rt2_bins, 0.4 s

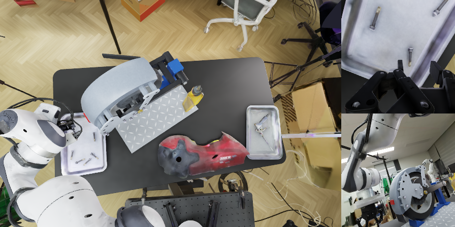R 561 514 83, 0 0 -100, -38 93 0, 49. Camera 461 135 904, 15 -15 -98, -13 -98 13

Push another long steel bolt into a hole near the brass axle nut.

0 120 124 106 128 129 131 163
